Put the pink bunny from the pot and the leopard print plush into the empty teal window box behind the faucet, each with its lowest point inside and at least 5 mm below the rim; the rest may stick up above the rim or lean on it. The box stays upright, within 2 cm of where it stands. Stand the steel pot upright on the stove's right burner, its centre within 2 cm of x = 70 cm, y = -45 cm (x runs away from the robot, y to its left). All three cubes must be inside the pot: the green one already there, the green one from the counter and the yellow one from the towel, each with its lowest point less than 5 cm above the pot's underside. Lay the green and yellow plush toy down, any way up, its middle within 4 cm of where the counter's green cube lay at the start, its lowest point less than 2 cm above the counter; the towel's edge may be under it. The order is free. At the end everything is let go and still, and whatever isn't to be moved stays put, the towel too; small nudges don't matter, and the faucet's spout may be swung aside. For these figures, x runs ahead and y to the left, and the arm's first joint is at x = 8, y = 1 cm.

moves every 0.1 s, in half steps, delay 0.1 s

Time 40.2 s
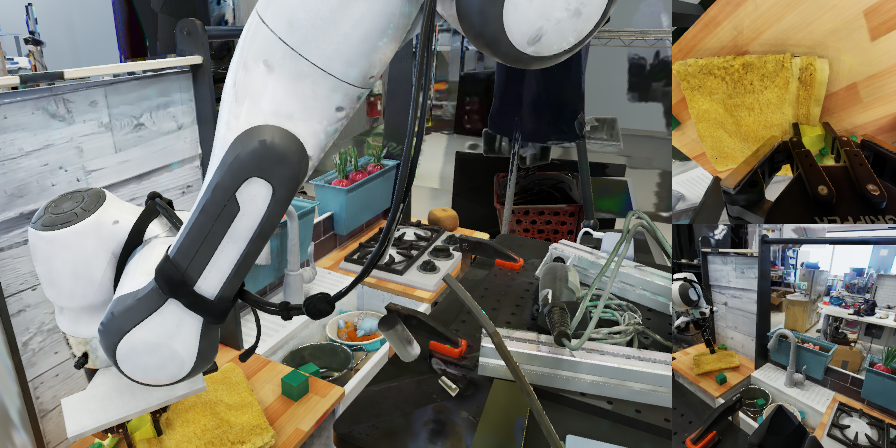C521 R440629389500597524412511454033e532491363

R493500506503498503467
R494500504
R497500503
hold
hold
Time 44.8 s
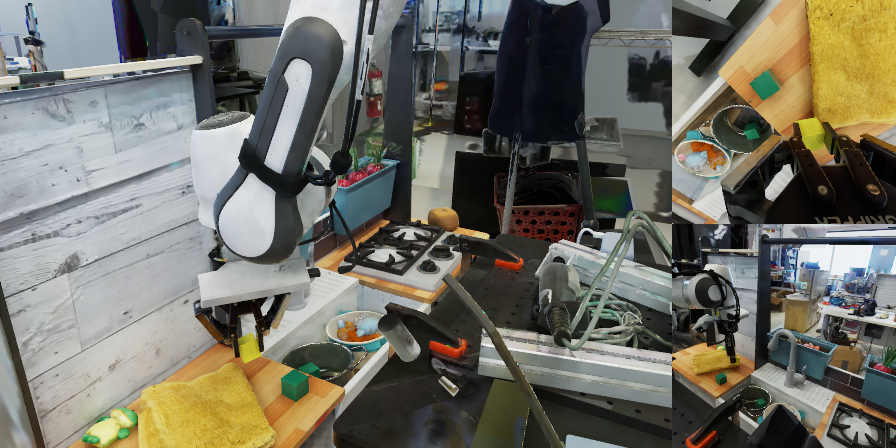C521 R470620424502599510405505469032e536467386

R562496544487510506490
R551494533490508505490
R554496538488510504490
R553498540487510506490
R560500545487512506490
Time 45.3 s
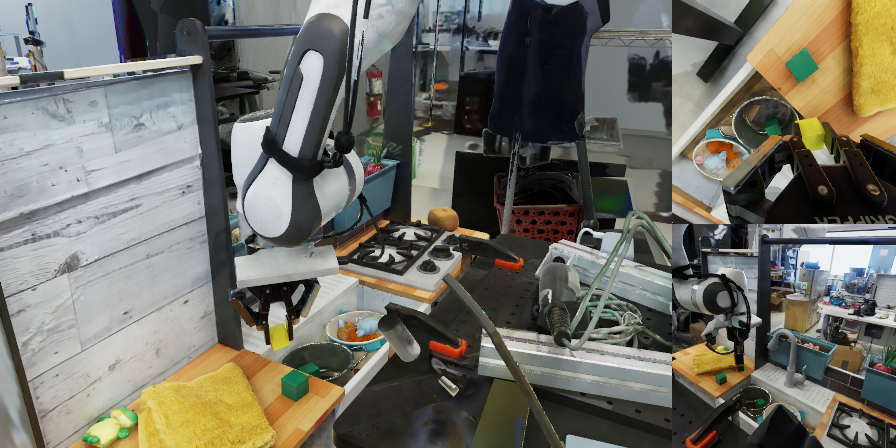C521 R480622434502600504403503475032e539465396

R548498536489510506490
R543514532490510505490
R539530526490508505490
R535544525491508505490
R524568516494506504490
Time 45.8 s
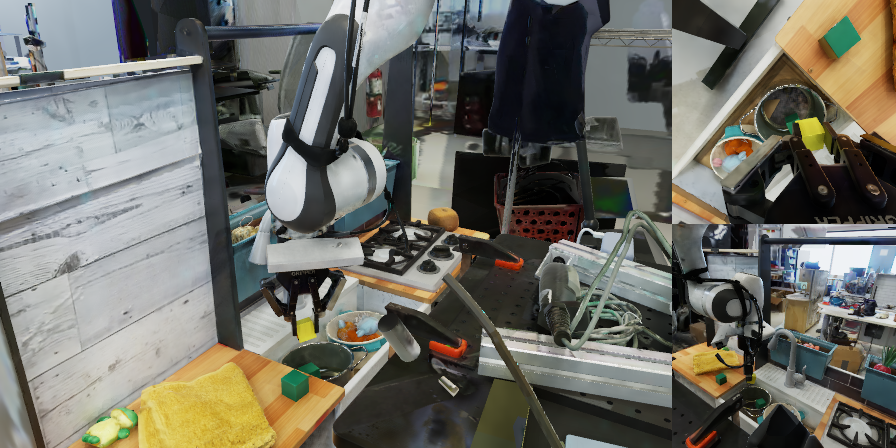C521 R490625443502600498402501480032e542466407

R512588509496504505490
R497588501498504506490
R486588497500502506490
R480578496
R479568498
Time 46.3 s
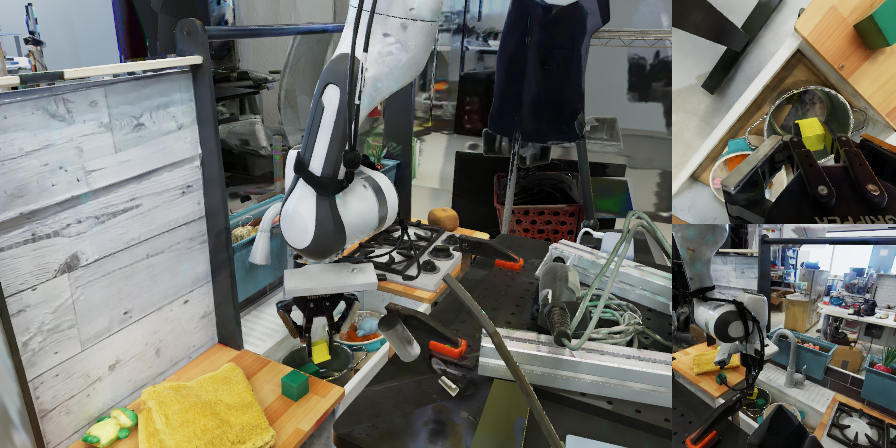C521 R495637445502600496402501482032e542475412

R478556500
R480548503
R482538502
R482532502
R485530500
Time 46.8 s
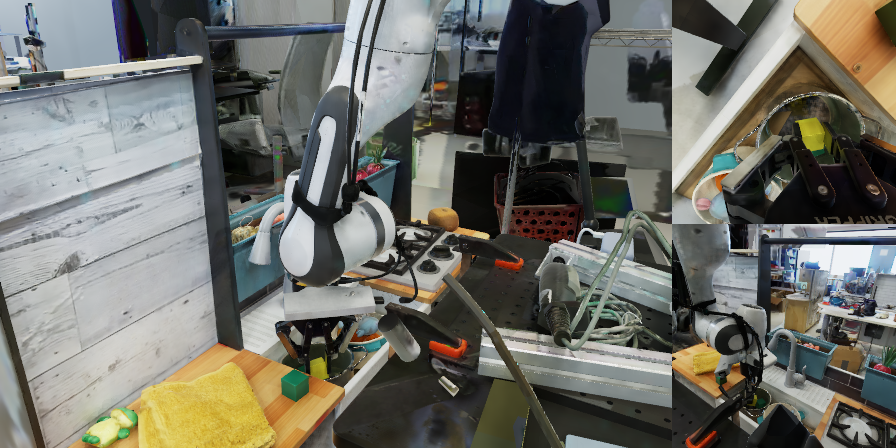C521 R494646445502600496402501481032e540483413

R485528500
R485528500
R485528500
R487522499499504504514
R487516499499504504509
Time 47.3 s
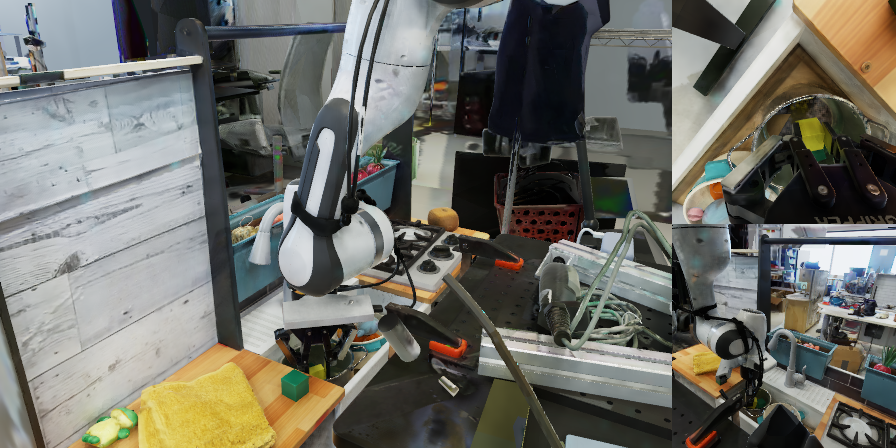C521 R494649445502600497402501481032e539486413

R487512499499504504509
R487510499
R490508498
R492508499
R496506499
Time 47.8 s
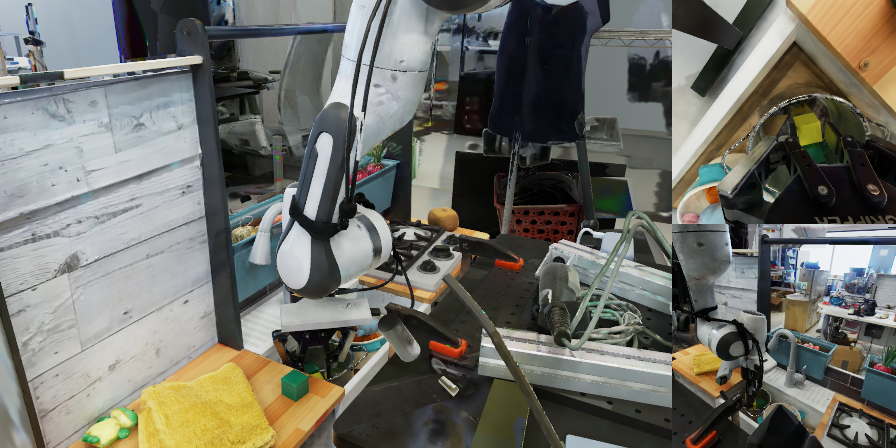C521 R493650445501600496402500482041e539488413

R497504501
hold
hold
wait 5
R503464499
R502428501
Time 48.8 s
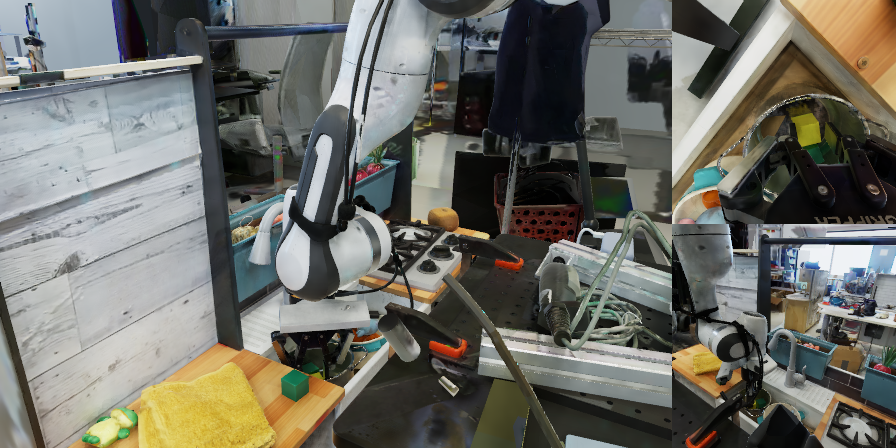C521 R492651445500600496401499483041e540488414

R505394498
R511366494
R516366476499490497500
R521374459500482496500
R523396440498468493500
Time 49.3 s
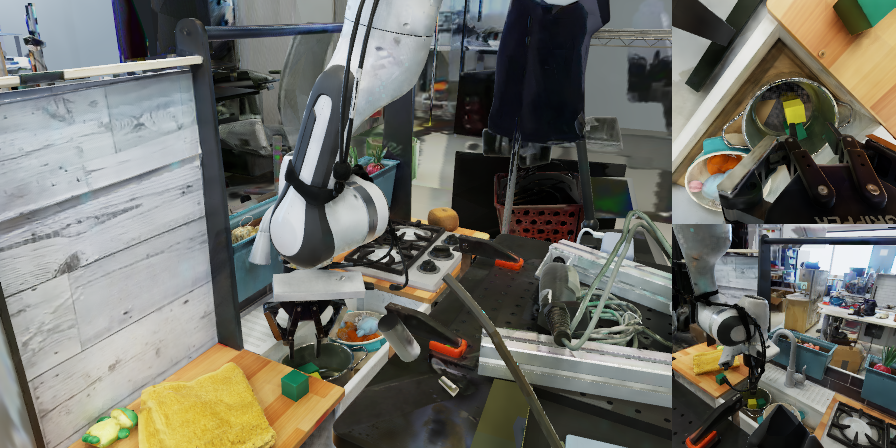C521 R488637447496600497402496481041e541477413

R522416427501460492500
R519430419501452492506
R517440419503450493506
R514442420502448494507
R513444423504448495500
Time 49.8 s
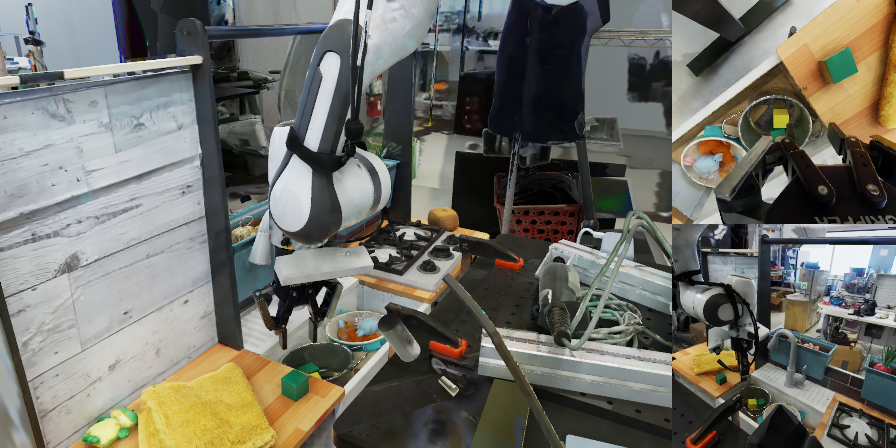C521 R487625435497600497410496457047e542465407

R512444432504450495500
R513448441504456495500
R513454449503462497500
R518464466503474497500
R519468473503480497504
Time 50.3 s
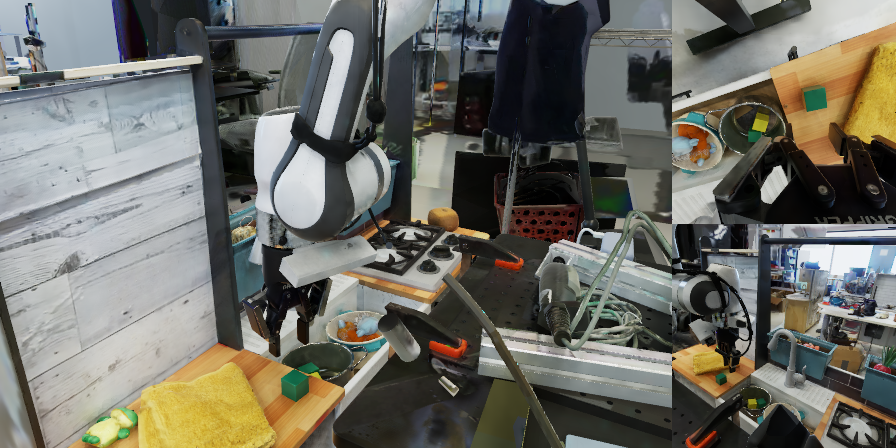C521 R484619423498600498425497434049e543459401

R520470478503482497500
R517470479503482497500
R515472478503482497500
R513472477503484497500
R515472478503484497500
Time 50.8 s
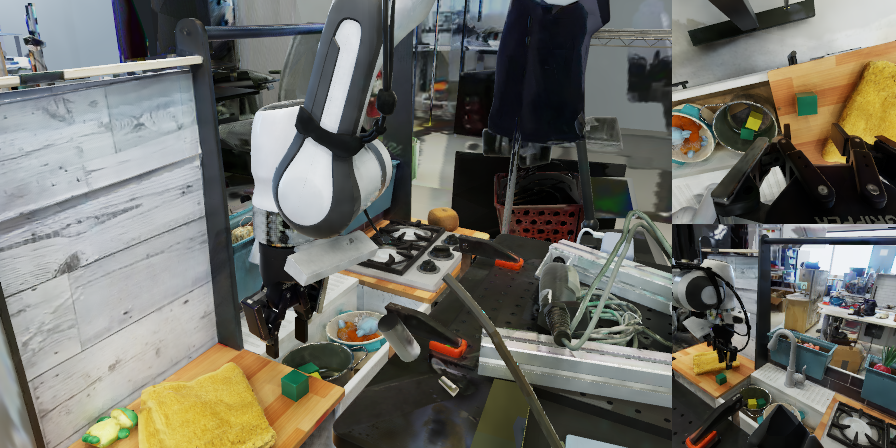C521 R484617419498600498432497427053e544457399

R515472478503484497500
R517474483503488497500
R518478488503492497500
R520480493503494497500
R519482495503496497500
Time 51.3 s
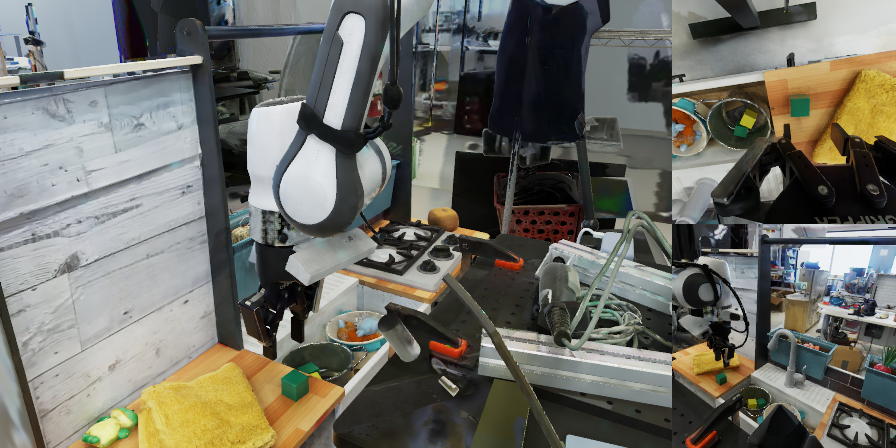C521 R483615417498600498437497423053e544456398

R519482497
R519482497
R516484498
R513488499
R508492501
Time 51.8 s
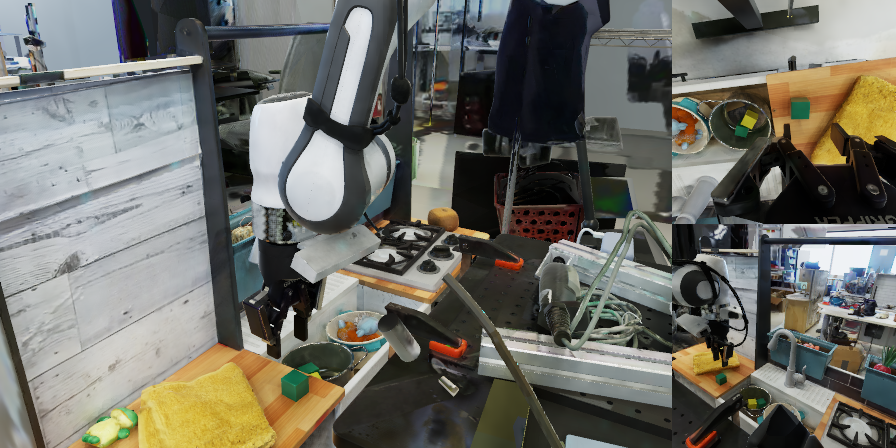C521 R485614416499600499439498421053e545454397

R504498501
hold
R499504502
R497504501
R497504501
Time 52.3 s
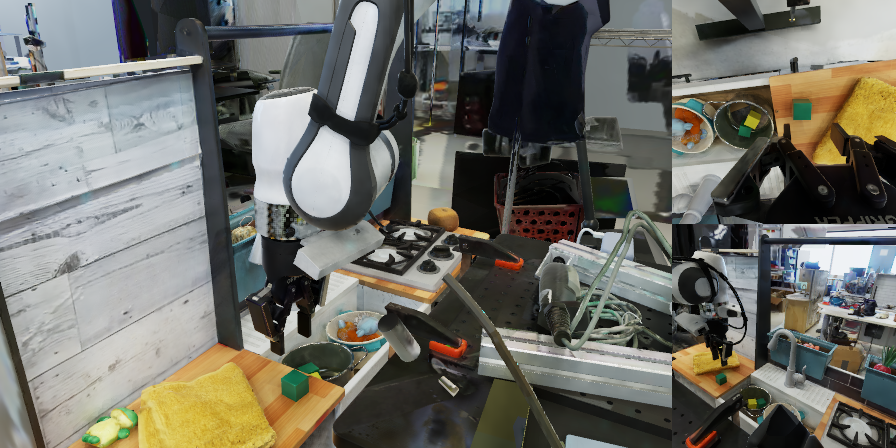C521 R486613416499600500438499421053e545453396

R497504501
R497504501
R497504501
R497504501
R497504501
R497534501
R497564501
R497590501
R492608503
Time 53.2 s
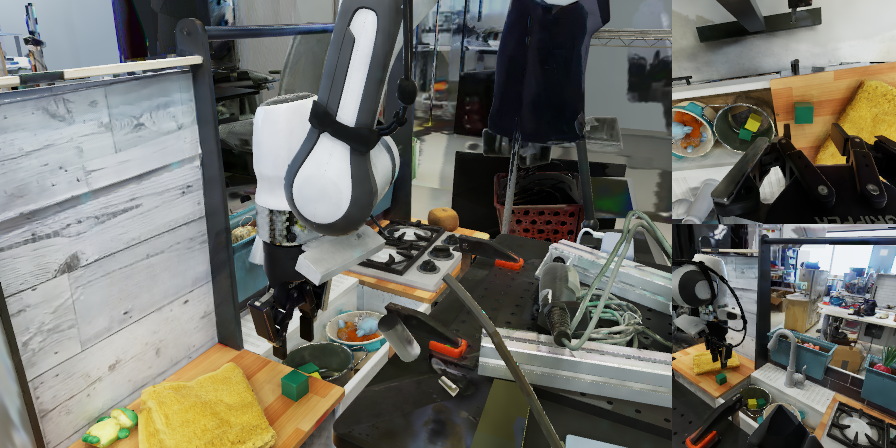C521 R487616416500600500438500422053e544455397

R488600504
R483586504
R481562503
R481542503
R481524503499500504460
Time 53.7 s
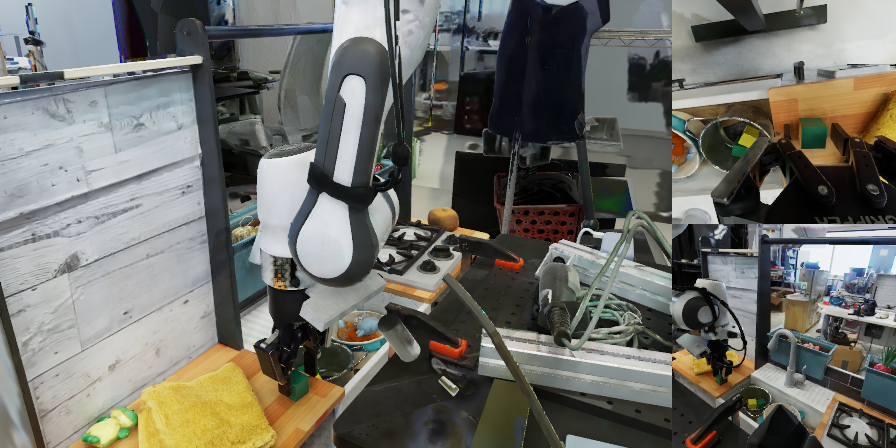C521 R488630416501600500438501421053e539467398

R484514502499500504460
R486508503499500504460
R488506502499500504460
R489506500499500502470
R491508501499500502471
